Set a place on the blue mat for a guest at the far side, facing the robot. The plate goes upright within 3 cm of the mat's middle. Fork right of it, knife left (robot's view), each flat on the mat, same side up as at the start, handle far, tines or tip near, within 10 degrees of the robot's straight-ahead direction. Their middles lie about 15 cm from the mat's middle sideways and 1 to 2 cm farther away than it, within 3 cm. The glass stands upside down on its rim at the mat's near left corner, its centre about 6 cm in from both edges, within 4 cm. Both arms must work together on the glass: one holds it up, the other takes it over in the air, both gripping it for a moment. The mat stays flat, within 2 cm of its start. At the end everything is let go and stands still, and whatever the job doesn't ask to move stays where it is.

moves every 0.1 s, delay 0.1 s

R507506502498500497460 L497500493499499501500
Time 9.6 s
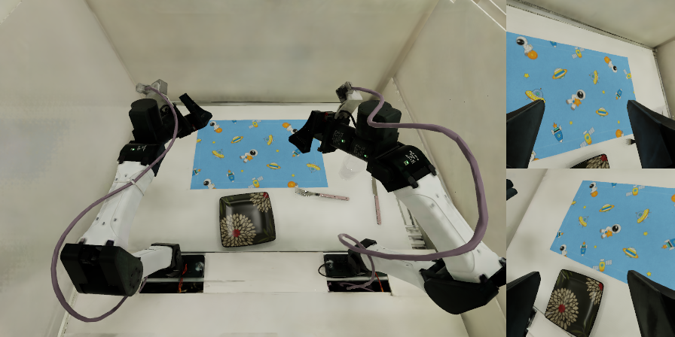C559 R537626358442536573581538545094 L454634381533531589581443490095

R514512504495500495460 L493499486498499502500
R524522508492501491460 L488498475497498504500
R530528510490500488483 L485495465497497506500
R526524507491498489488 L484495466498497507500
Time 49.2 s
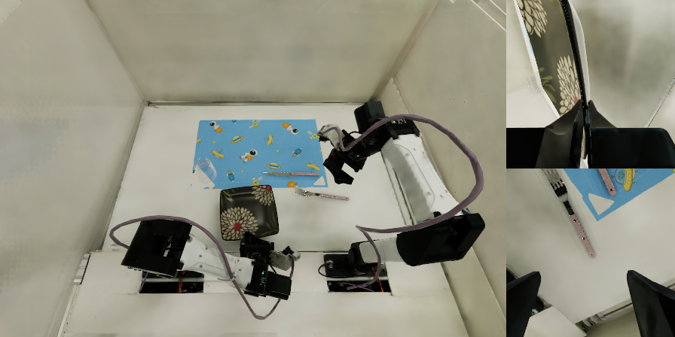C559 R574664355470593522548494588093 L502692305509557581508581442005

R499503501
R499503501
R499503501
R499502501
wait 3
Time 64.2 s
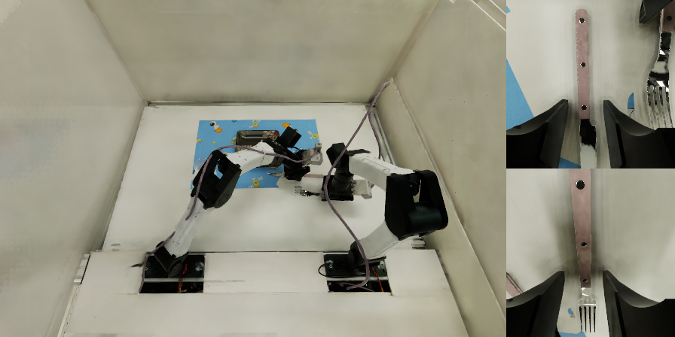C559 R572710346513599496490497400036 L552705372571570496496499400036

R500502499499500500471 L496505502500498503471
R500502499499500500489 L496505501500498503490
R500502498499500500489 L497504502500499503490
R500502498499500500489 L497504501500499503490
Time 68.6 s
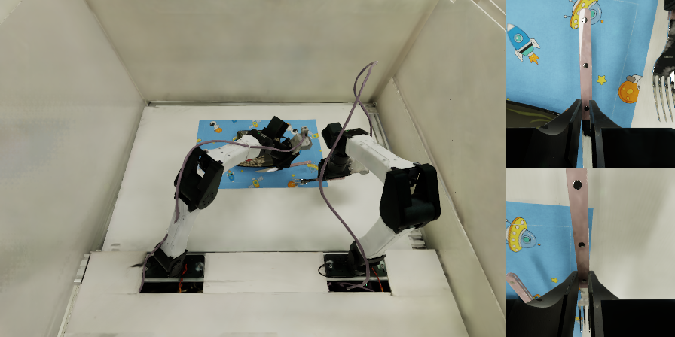C559 R567697357513599503517501401011 L537694378567573513523496403011

R495498519502480494490 L464486522503478501490
R493498521503478494490 L460484524504476500490
R494498521503477494490 L459483526505475500490
R495498520503480494490 L465484521504478500490
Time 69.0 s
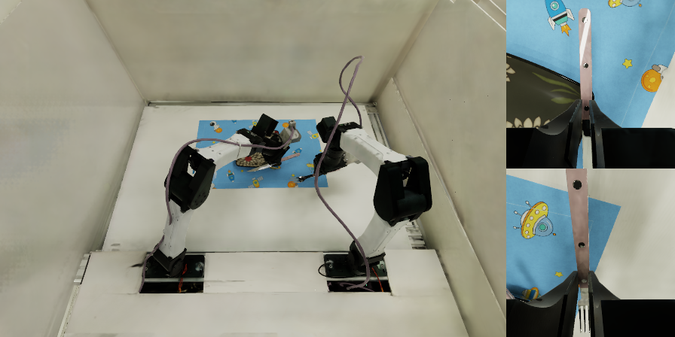C559 R564696363515599507534502406011 L527693383563574525541496409011

R494499524503479494490 L462484524505476500490
R493499525504477494490 L459484526505475500490
R494499523504480495490 L463487521504478501490
R493499524504479495490 L459487523504476501490
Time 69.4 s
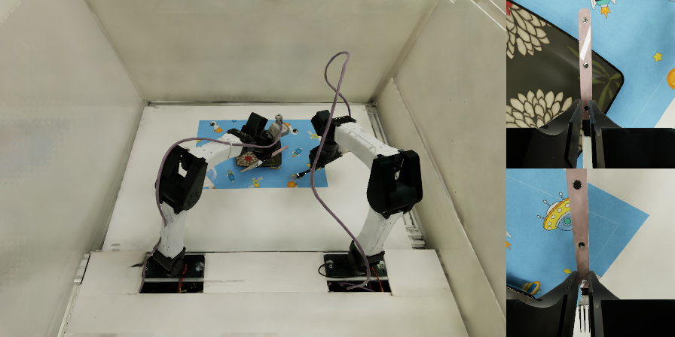C559 R562696370515598512551502414011 L517693389556574537558496418011

R492498526504477494490 L457487525505474501490
R493498524504480495490 L462488520504478501490
R492499525504478494490 L458488522504476501490
R493500525504477494490 L456488524505474501490
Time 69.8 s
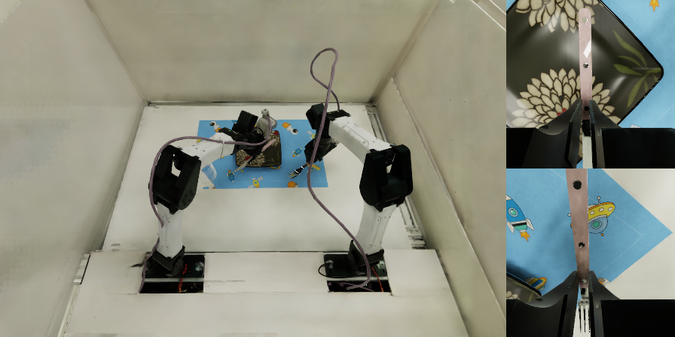C559 R559696377514598517566503425011 L506693394548575546572497431011

R494499524504480495490 L461489519505477501490
R492499525505479495490 L458490520505476501490
R491499526505478494490 L456490522505474501490
R492499525505480495490 L461489519505477501490
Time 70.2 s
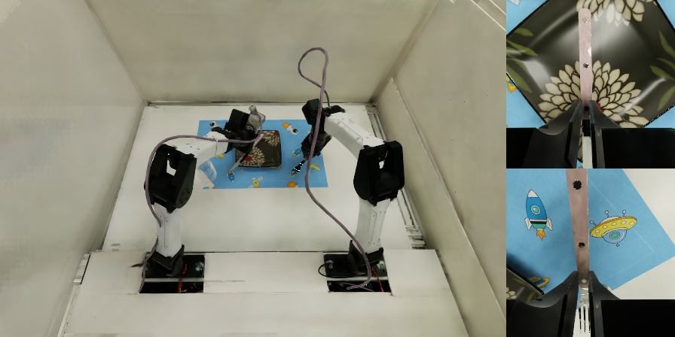C559 R557696383513597521579503439011 L496694399538575554583497445011

R490499527505478495490 L457491521505475501490
R490500527505477495490 L454493521504474501490
R492499525505480496490 L460494518504477502490
R489500526504479496490 L456499519504475502490
